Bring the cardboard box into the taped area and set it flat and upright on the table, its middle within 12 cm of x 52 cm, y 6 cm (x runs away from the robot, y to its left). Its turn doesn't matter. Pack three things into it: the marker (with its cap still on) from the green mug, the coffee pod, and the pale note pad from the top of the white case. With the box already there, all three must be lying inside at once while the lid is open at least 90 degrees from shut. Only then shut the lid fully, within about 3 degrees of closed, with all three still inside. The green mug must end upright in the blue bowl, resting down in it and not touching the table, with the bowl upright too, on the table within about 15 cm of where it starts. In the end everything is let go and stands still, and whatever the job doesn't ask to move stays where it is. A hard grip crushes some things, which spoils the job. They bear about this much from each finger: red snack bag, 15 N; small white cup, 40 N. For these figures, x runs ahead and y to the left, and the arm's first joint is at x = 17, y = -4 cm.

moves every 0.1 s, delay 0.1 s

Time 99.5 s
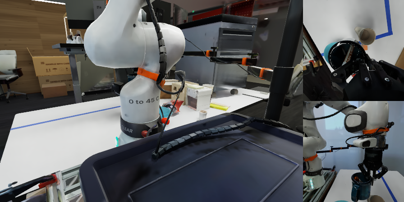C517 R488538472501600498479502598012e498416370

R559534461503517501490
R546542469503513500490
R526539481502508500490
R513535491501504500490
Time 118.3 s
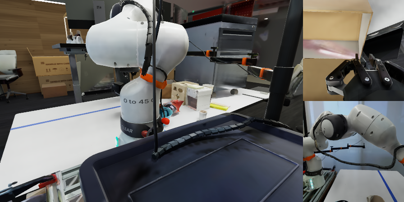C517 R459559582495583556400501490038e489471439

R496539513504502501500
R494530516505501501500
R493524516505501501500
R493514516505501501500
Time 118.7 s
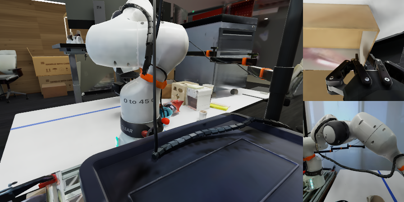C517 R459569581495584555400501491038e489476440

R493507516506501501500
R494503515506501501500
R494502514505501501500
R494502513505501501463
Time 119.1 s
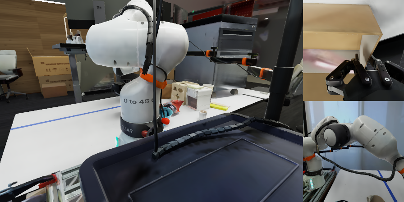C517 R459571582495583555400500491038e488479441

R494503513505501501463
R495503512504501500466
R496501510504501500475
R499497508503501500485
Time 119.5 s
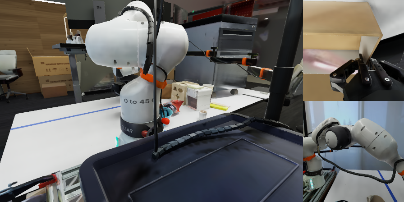C517 R458572583495582557400500491011e487481441

R500495506502500500494
R501485504
R501476503
R501463502
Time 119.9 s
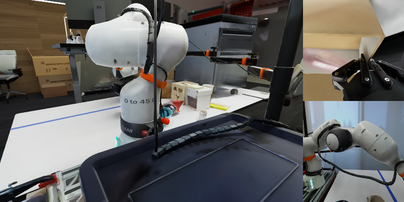C517 R457572585496581559400500492004e486483441

R501454500
R501455497
R502460494496499499496
R503473491495498498496
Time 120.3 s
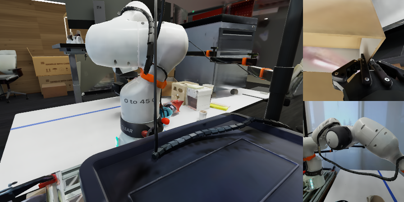C517 R457561589495578562400499494004e486481441

R503483489495498498496
R504491488496497498496
R504494488496497497496
R504494488496497497496
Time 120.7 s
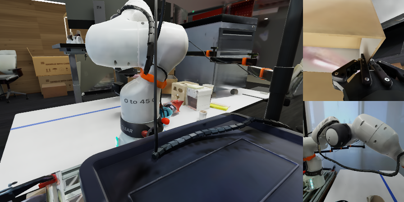C517 R457558589495579562400498494004e486479440

R504494488496497497496
R504494488496497498496
R503496489496498498496
R502500491497499499496
R501504493
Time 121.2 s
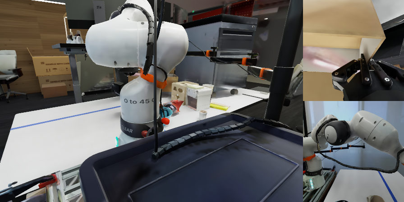C517 R458555587495580559400500492004e487475440

R499506496
R500506498
R500503501
R500500503
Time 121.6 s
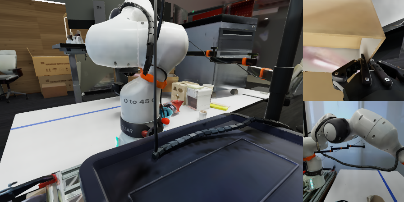C517 R458557585495582558400500492004e487474439

R500498504
R500498504
R500498504
R499498504
R499498504
R499498504
R499499503
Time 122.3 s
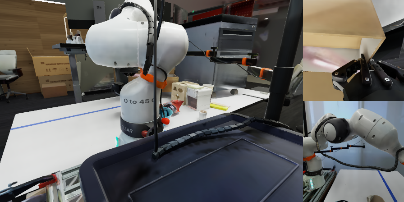C517 R458557585495581558400500492004e487474439

R499500502
R499502502
R499502501
R500502501
R496489500
R493477500
R476461493500498500496
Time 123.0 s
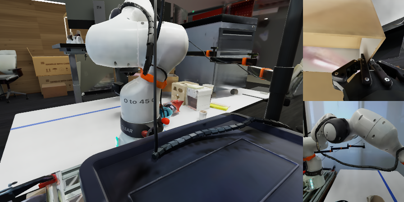C517 R457555586495580559400500492004e487473439

R459449486499497499496
R441448477498496499496
R431452468496496498496
R428462459495496498496
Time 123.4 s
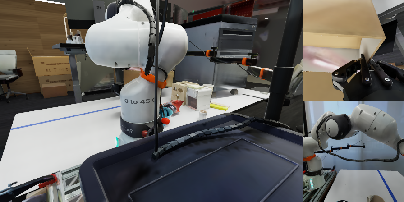C517 R445541586492578562401499488004e483469437

R431470452495497498496
R439478444495499497496
R446482438496501496496
R454486431496503495496
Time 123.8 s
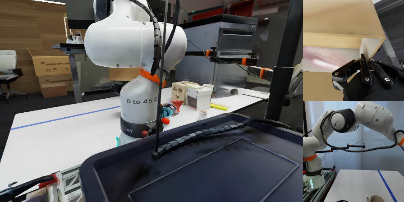C517 R418531575487579560402497482004e475461431

R459487425496504496496
R464489420497505496496
R468490418497506496496
R471492415498506496496
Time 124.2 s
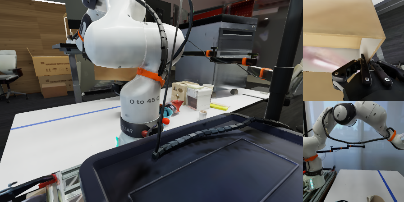C517 R399528557488580559401497483004e467451422

R473493414498507497496
R478495412498506497496
R481496411498505497496
R487498410498504496496
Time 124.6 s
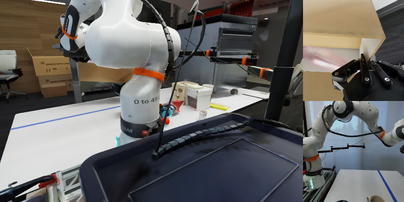C517 R381526531489580560401497486004e461440408

R490498409498503496496
R495499408498502496496
R497500408499501496496
R502501408499499496496
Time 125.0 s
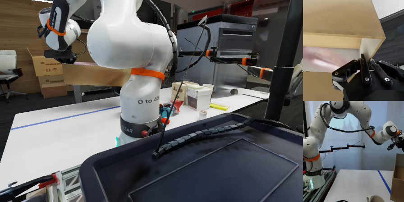C517 R372527509489580559401497485004e460434398

R504502409499498496496
R508503409500497496496
R510503409500496496496
R512504409500495496496
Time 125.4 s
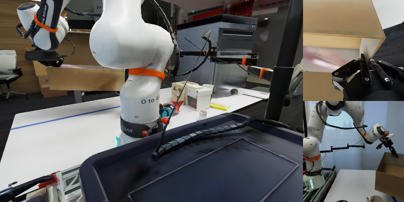C517 R365529482486581557402497480004e462427388

R513504409500494496496
R514505410501493497496
R516505412502493497496
R516508414502492497496
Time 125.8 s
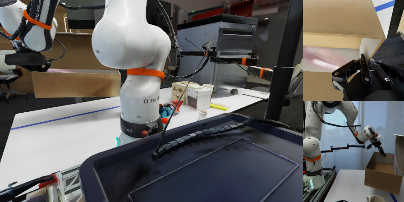C517 R362533455480581555405497470004e467423379

R516510415502492497496
R515514418502492497496
R514518421503492498496
R513526426503493498496
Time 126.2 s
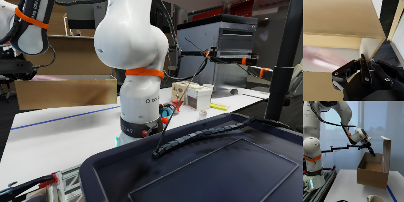C517 R361539424474582551409498458004e470420372

R512533431503493498496
R511543444503495498496
R508552455503496498496
R506555474503498498496
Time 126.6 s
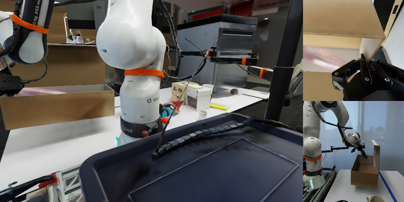C517 R363549404470582549413498450004e468420370

R503555488503500498496
R501545500503501499496
R497535506504502500496
R495525508504502500496
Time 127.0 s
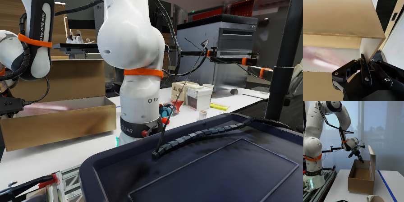C517 R365567396470583547415499448004e458425371

R494519509504502501496
R496511508504502501496
R497506508503503501496
R499502507503503501496
